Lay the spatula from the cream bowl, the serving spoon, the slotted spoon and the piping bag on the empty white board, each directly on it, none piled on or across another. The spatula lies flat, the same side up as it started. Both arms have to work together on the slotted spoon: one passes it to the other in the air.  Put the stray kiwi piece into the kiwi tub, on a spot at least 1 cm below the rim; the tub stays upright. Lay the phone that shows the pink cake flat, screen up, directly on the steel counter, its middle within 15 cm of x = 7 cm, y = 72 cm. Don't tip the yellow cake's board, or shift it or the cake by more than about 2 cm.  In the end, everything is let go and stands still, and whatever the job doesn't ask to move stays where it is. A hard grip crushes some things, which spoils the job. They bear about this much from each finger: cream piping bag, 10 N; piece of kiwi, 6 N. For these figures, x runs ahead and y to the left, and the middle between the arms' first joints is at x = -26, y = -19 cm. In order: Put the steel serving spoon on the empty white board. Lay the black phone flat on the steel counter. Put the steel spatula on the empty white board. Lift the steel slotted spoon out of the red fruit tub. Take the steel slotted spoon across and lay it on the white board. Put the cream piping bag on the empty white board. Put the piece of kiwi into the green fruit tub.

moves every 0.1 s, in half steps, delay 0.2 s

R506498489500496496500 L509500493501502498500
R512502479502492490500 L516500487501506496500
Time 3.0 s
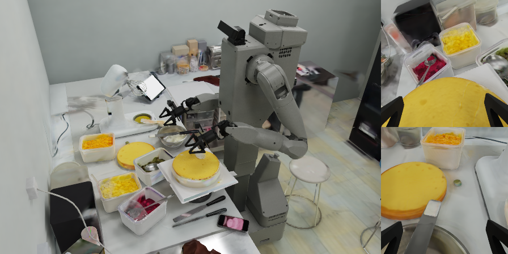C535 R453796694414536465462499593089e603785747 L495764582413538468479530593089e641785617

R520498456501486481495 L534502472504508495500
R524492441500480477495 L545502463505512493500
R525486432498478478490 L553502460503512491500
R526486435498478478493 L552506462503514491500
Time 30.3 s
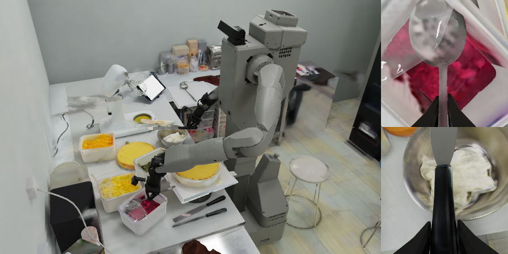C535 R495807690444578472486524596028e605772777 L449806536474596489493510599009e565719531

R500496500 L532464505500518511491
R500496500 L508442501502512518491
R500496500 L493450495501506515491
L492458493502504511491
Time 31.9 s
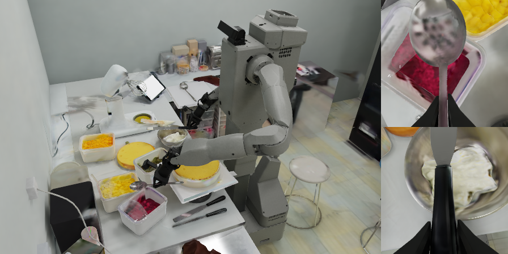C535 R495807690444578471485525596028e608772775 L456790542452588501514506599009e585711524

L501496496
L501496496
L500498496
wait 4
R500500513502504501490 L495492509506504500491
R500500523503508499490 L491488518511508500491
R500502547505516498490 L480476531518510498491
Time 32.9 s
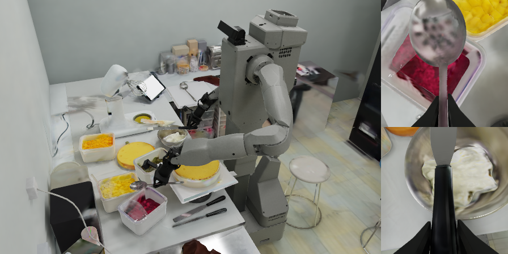C535 R495807690444578472485525596028e608772775 L456789542452588503515505599009e585711524

R501504562508522496490 L469464544524514498491
R504506572508526496490e555484465 L464460557528516500491
R506506570506526496490e560484454 L463460561528514500491
R509506567507526494490 L469466561527512497491
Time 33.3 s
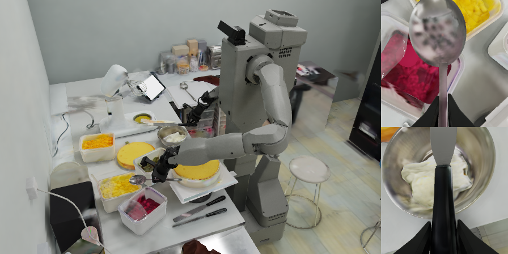C535 R494807700442580481497521598028e613770773 L454785548455587520522489597009e583710524

R507506567507524494490 L472472564525512496491
R504506570506522496490 L473472567525512496491
R504504570506522496490e545490442 L474472569525510496491
R508506571506522496490e546492427 L476474570524508498491
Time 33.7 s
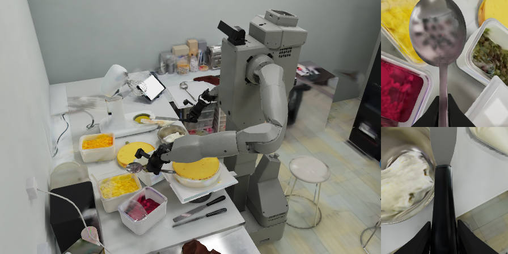C535 R495808714443582495514516598028e623767765 L448779560458582540531472591009e576710526

R510508572504526495490e542494426 L479476573524508498491
R511508570502524494490 L484482573522506498491
R509508567504520495490 L486486574522506498491
R509508569506520496490 L489490577520504497491
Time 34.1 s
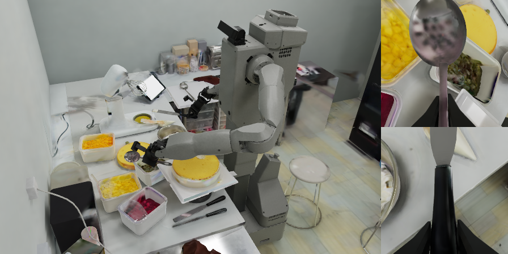C535 R495808726444583505528513595028e629766755 L445774572462575553535458584009e571711527

R509510569503520497490e514498467 L491492578518504496491
R511512568501518496490e512498468 L493494576518502496491e473502509
R514514567501518496490 L494494581518502496491e476500508
R514516565501518496490 L493490578515500499491
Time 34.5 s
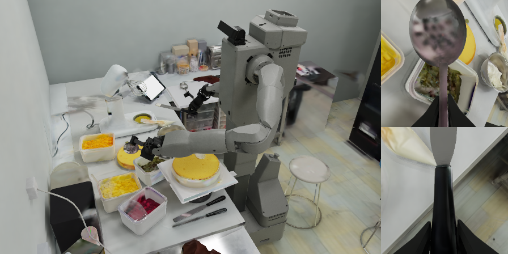C535 R497809743448584516542509590028e632765751 L442770586464567565535445576009e566714529

R511514568501516496490 L492486580516498502491
R511514568501516498490 L498490582517498500491
R513514569501514498490 L501498579516500497491
R516516568499514497490 L503504580516500497491
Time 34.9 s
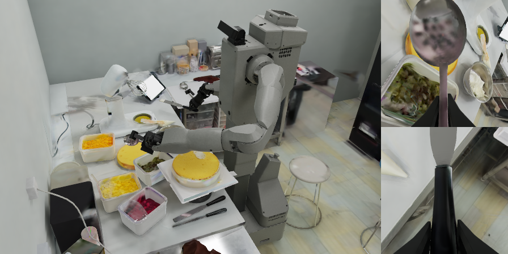C535 R499811756452584523553507585028e633764748 L440768600463559572534437570009e562715531

R515514569501514498490 L498500580516498497491
R516514568501514498490 L498494582515498499491
R516512566500514500490 L498494582517500500491
R518512568500514500490 L499492583517500500491e475514516
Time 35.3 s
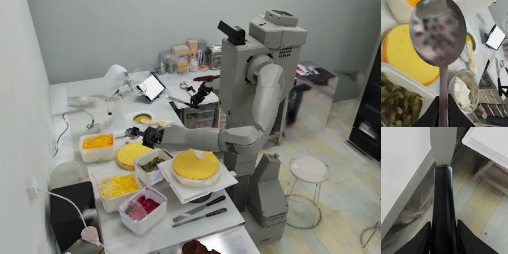C535 R501813770455585528560506579028e634764748 L440768614461552576531430564009e560719533

R519512569501514498490 L496492580517500500491e474516518
R519512569499516497490 L498492580517500500491
R518510566499516497490 L496492580517500500491
R518508566501514498490 L498492582519500501491
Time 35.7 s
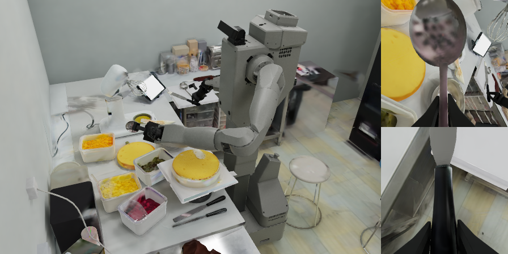C535 R504814784458585532568506573028e634763748 L438766628460543581531423556009e556723536

R517508564500514500490e496500511 L498494580519502501491
R520506567500514500490 L498490582519502501491
R522506568501514498490 L496490581519500501491e481552535
R522502568501514498490 L494488581518500502491e483558541
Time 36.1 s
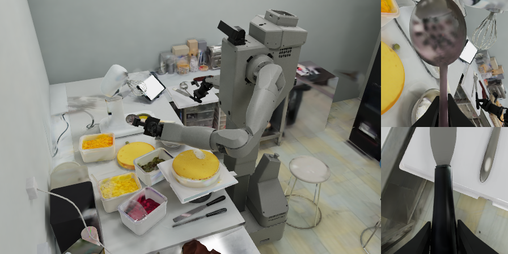C535 R509816797462585535575506566028e634763749 L437764642458533585532418547009e551728541

R522502568499514497490 L499494583521502501491
R523502566499516497490 L505502585519504501491
R521500565501516498490 L499494583518502502491
R520502563500514500490 L494490579520500503491e481554551
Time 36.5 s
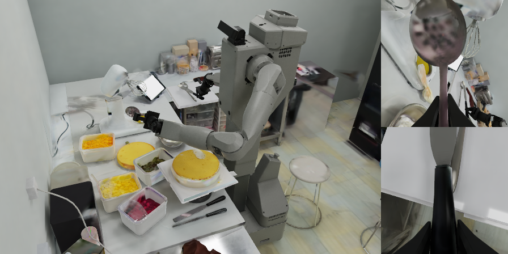C535 R514816809466586538580506559028e634763751 L435761655457522588534414538009e548736547

R523502566501514498490 L493484578522502504491e484560556
R524506568501514498490 L494484579522502504491
R520508567499514497490 L500500581518502502491
R515524557498512499490 L500496564514502503491
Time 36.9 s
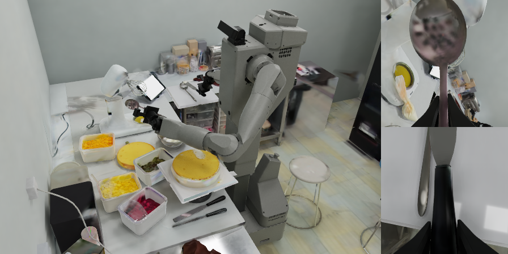C535 R519816824471586542587505549028e632764753 L433757670456506590537410524009e544746556

R510536548500510500490 L501496549510502502491
R502548529 L499498525506502500491e498522523
R497552514 L499496508e501516513
R492542504
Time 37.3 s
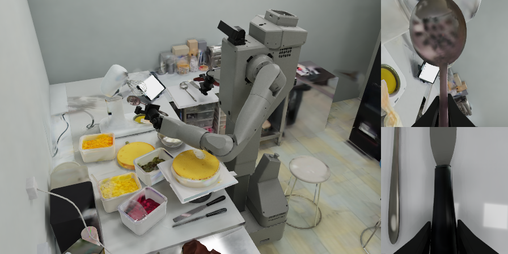C535 R523821834475586544590504542028e630766755 L433758681457499590538409517009e541751563

R493530502e484516492 L504504506
R494514504502500501518e488512493 L502504505
R495506502500502500518 L502504505
R499502502500502500515 L502500505
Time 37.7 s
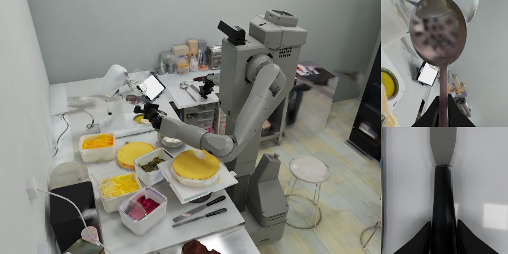C535 R523828835475586544590504543028e628767755 L432756680456497590538409516009e541752565

L503498503
hold
hold
hold
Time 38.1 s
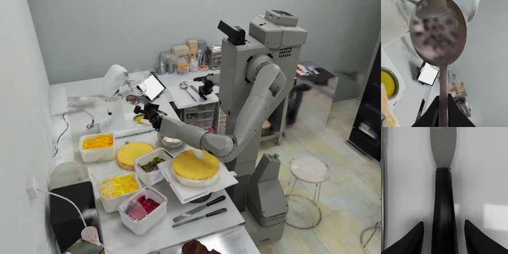C535 R522829835475586544590504543043e627768755 L432757681456497590538409516009e541752565

R500494500
R503488499504500501500
R503470497508500503500
R504460495509500503500
R504468495508500503500
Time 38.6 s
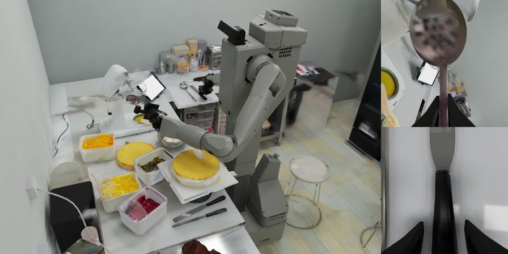C535 R522827835475585546591504542043e627768754 L432757681456497590538409516009e541752565

R509474499508500503500e506500477
R507476498508500503500e505504474
R506482496
R497486490504498501500
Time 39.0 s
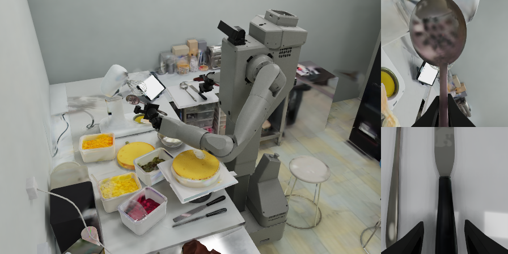C535 R523820835473582551591504542043e629767751 L432757681456497590538409516009e541752565

R498484495
R499486497504500501500
R501488498e499504485
R503488497504500501500e500504483
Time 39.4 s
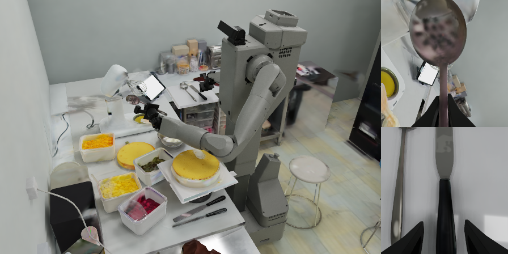C535 R522817834471580553590504543043e630767748 L432757681456497590538409516009e541752565

R503490497
R500496496
R497498497 Le502508505
Le502508505
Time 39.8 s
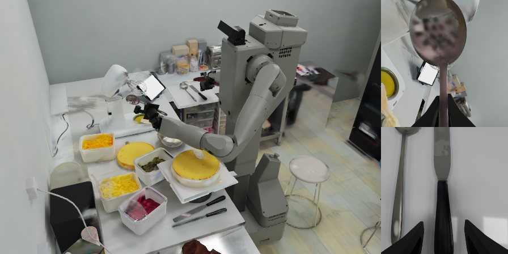C535 R523815834472579555591503542043e630767746 L432757681456497590538409516009e542753565

hold
hold
hold
hold
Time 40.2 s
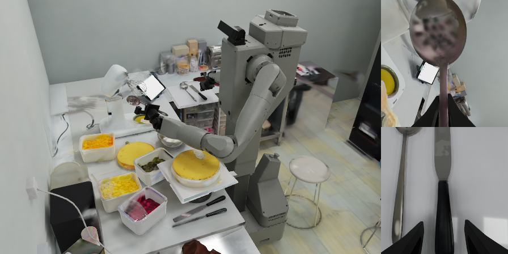C535 R523815834472579555591503542043e630767746 L433758681457498590537409516009e542754565

hold
hold
hold
hold
R493498491497496501500
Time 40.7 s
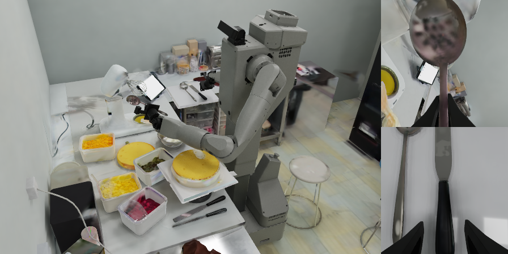C535 R523815834471579555591504542043e630767746 L433757681457498590538409516009e542754565

R485496482495494502500
R471490464489488507500
R458488451486482508500
R454484445484480509500
R458484446485482507500
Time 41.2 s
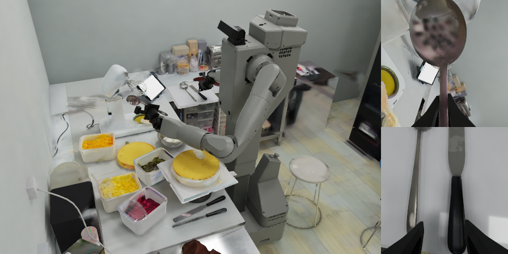C535 R519814829465580549588509547043e630767747 L433757681457498590538409516009e542754565

R460482447484482509500e510484531
R459484444484482509500e513478539
R461482445486482508500
R463480450486484508500
